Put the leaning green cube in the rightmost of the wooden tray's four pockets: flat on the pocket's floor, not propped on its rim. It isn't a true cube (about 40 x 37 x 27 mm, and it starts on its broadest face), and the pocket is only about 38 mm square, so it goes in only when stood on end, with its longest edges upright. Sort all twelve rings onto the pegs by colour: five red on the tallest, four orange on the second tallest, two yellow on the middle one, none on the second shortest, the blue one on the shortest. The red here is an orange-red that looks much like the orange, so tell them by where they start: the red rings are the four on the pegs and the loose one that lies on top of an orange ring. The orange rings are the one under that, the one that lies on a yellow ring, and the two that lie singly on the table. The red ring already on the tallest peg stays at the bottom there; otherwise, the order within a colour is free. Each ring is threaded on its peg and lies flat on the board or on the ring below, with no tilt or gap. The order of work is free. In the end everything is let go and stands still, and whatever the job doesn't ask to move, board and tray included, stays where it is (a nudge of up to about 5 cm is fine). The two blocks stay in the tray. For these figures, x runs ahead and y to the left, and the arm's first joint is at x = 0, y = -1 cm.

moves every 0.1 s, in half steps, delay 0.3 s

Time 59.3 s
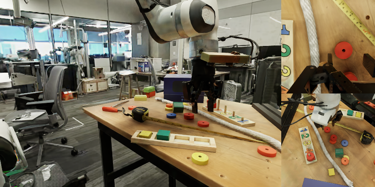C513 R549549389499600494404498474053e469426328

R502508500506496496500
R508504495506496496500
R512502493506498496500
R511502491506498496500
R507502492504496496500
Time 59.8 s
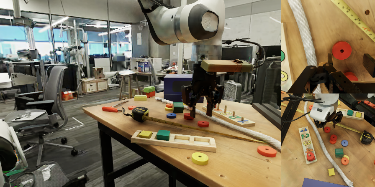C513 R548552389498600497403497476053e470426326

R503500492
R500498496
R498496498
R498496500
hold
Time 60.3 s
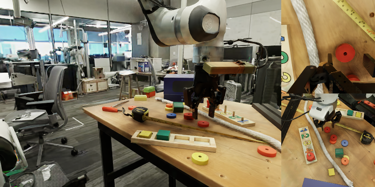C513 R549553388500600499403500475053e470426325

hold
hold
hold
hold
R504520500500490500500
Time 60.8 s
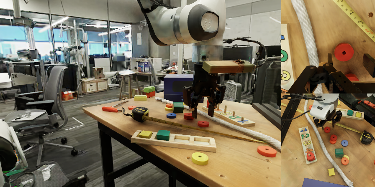C513 R549552388500600500403500474053e469425325

R506538500500480500500
R508540499500484500500
R508538501498490500500
R508528505
R508518507
R508512507
R510510507
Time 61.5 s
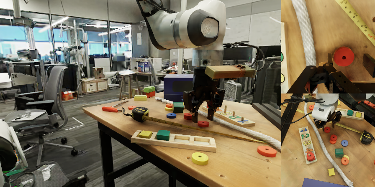C513 R548556387500600500406500467053e470426325

R510510505
R510508505
R508506505500500500460
R506504504500500500460
R504500502500500500460
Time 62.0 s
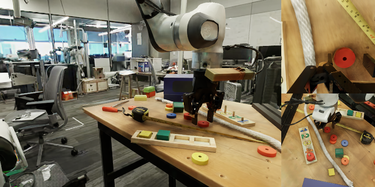C513 R549557388500600500406500466053e471427326

R502498500500500500460
R500472498500500500465
R500444498500500500465
R511400521500502502465
R517360541498504502490
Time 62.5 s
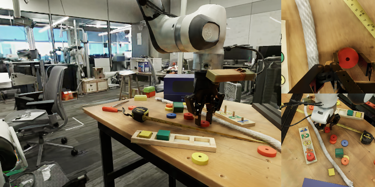C513 R550558389501600500406501466036e472427327

R535364582498508504490
R549388615496512504490
R563436642496516504490
R576480661494516504490
R578518655492514505490
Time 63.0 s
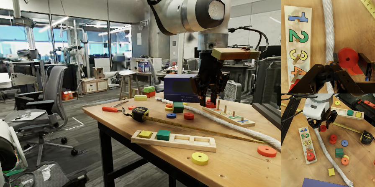C513 R557538399502600502406503467036e473429329

R575536645492512505490
R557548605492510505490
R539548570494508502490
R521530539494508502490
R505508520494506502490
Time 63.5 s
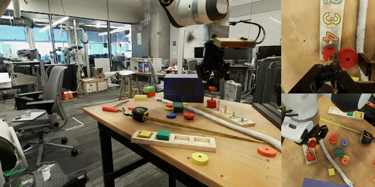C513 R568536422501600502404502471036e482441340

R497490510494506502490
R492490506494506502490
R488492505494506502490
R488492503494506502490
R490494503496504500490
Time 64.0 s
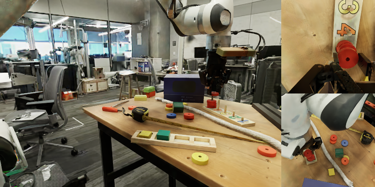C513 R573542429501600502404501472036e487452346

R492496503
R496498500
hold
R502500496
R502500496
